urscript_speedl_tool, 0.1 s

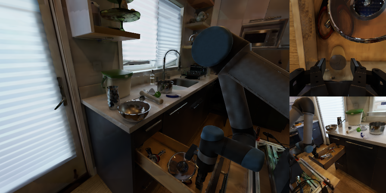R 277 583 394, 0 100 0, 67 0 75, 46. Camera 367, 0 34 94, 100 -1 0

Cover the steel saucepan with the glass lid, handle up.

speedl(in_tool([-0.005, 0.001, -0.060, 0.00, 0.00, 0.00]), a=5)
rq_move(116)
